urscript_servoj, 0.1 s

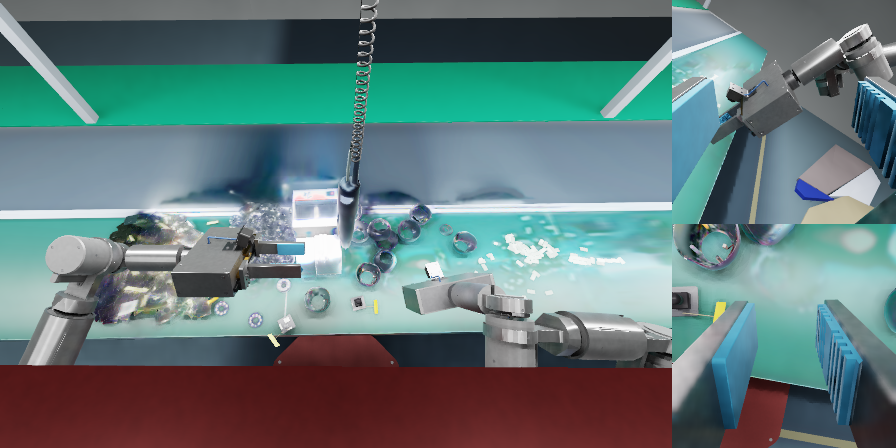R joints 126 -71 8 119 17 -97 -105, 265 -198 184, 37 7 -93, 21 -98 0, 27. L joints -81 -81 106 -121 -89 72 35, 247 69 389, 0 -100 0, -82 0 57, 58. Torso joints 333. Base. Head 0 60. Camera 59 1 834, 50 0 -87, 0 -100 0
servoj([2.1949, -1.2309, 0.1347, 2.0781, 0.3029, -1.6910, -1.8402]) # right
rq_move(163) # right
servoj([-1.4120, -1.4199, 1.8450, -2.1054, -1.5586, 1.2588, 0.6067]) # left
rq_move(56) # left
set_torso([0.333])
set_base([0.000, 0.000, 0.0000])
set_head([-0.0001, 1.0498])

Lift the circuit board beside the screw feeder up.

rq_move(55) # left
set_base([0.000, -0.010, 0.0000])
set_head([0.0000, 1.0480])
